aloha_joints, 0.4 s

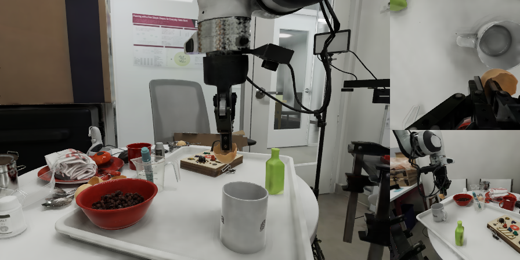R joints 19 16 -5 -141 -14 154 15, 457 104 174, -1 -12 -99, -21 97 -12, 5. Camera 337 519 276, 40 -90 -17, -91 -41 0
[0.325, 0.274, -0.079, -2.463, -0.243, 2.687, 0.270, 0.06]

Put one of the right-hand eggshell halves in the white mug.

[0.409, 0.254, -0.114, -2.591, -0.339, 2.813, 0.446, 0.00]
